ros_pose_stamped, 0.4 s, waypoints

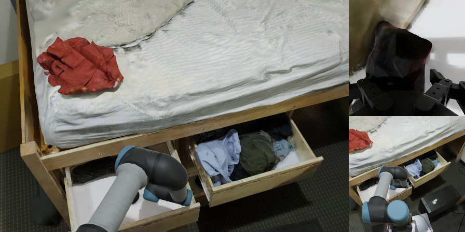R 656 -69 -579, 27 -17 -95, -79 53 -32, 84. Camera -202 -103 1106, 60 0 -80, 0 -100 0
pose: {position: {x: 0.6563, y: -0.0692, z: -0.5788}, orientation: {x: -0.465, y: 0.870, z: -0.141, w: 0.082}}
gripper: {position: 0.0839}

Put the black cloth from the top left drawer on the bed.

pose: {position: {x: 0.6555, y: -0.0705, z: -0.5792}, orientation: {x: -0.465, y: 0.870, z: -0.142, w: 0.083}}
gripper: {position: 0.0271}
